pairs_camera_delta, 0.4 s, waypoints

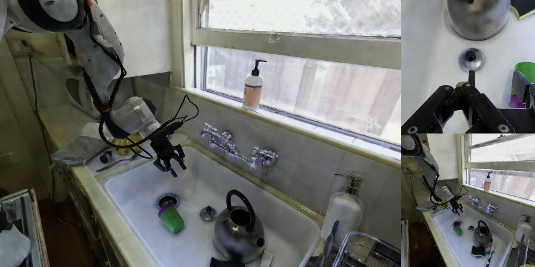R -87 155 840, 57 82 4, -64 47 -61, 50. Camera 559, 2 -89 -46

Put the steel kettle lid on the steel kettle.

position x=+79 y=+124 z=+37 rotation rx=-8.9 ry=-18.7 rz=-8.8 grip=+1
